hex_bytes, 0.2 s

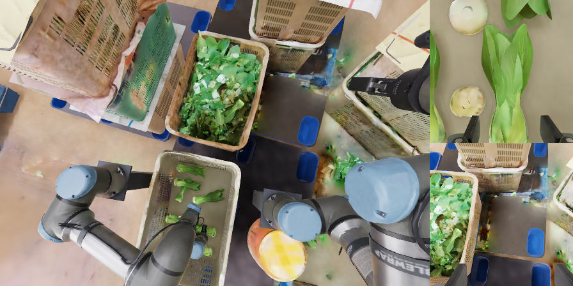R 353 456 216, 6 88 47, 99 2 -17, 88. L -143 1304 -350, 0 100 0, 21 0 98, 64. Camera 1533, -6 98 18, 100 6 0

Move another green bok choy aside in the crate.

8008008008008008000007FD8088A8800800800444
